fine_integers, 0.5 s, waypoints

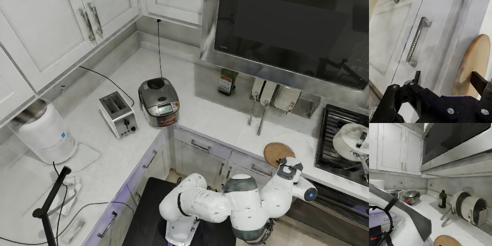R 377 -479 -24, 69 22 -69, 66 20 72, 87. Camera -358 -96 1194, 60 16 -78, 25 -97 0
37746,-47941,-2378,15074,20304,8758,8720

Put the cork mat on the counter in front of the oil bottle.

36864,-47197,-41,12525,17451,12083,6799
